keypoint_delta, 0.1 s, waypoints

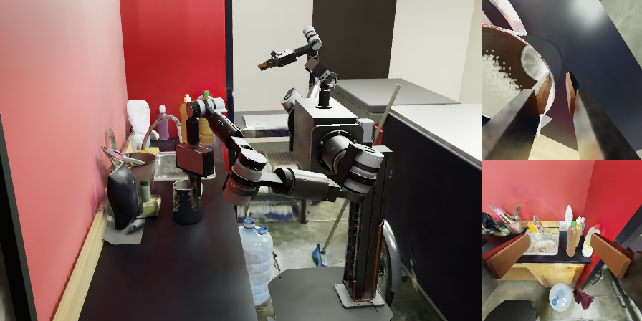R 104 359 2332, -93 36 -12, -12 1 99, 74. L -155 655 1475, 1 100 0, 74 -1 -67, 17. Camera 774, 0 34 94, 100 0 0

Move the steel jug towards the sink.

L500500500508500492492500507
